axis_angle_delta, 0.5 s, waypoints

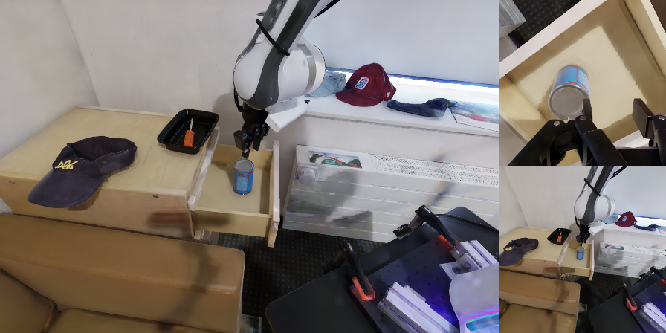R 556 162 50, 7 2 -100, -42 91 -1, 47. Camera 62 429 478, 66 -36 -66, -43 -90 6

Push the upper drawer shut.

position: -9.7 -8.8 -3.5; rotation: -0.04 0.06 1.00 33.3; gripper: 4.7
